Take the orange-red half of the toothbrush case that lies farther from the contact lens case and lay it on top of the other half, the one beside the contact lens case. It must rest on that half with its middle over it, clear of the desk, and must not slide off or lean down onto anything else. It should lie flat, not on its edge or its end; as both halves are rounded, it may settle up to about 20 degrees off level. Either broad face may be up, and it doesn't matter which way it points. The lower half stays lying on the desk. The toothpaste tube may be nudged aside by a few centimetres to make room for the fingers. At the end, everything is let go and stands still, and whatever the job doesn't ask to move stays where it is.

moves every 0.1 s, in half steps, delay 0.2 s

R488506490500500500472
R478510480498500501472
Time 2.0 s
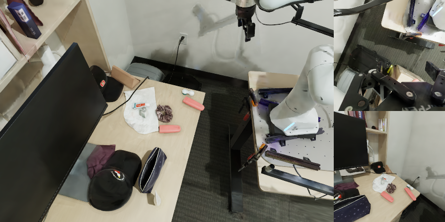C559 R583656440524597509517505402088e672573380

R449524455499502503475
R422536430498504505486
R393552405497506508500
R377564391497506508500
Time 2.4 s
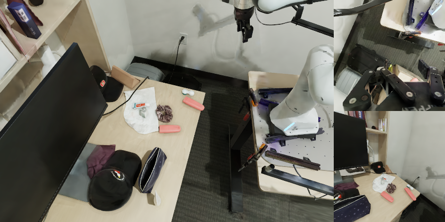C559 R580657438524597509517504402062e670572380

R371572385497506508500
R369576384497508511500
R370578386495510512500
R371578387495510512500
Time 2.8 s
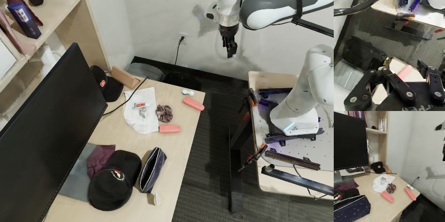C559 R560667419519598507516504401060e659570382

R370580390495510512500
R366582392495510512500
R366588392495510512500
R367592394495510512500
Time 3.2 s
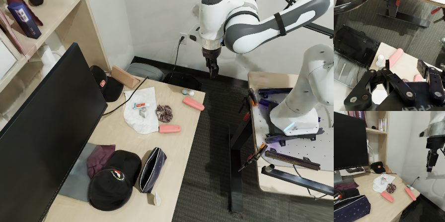C559 R545678404513599505513503401060e646568383

R371600396495510512500
R372606398494510510500
R375614401496510509500
R377622404496510509500
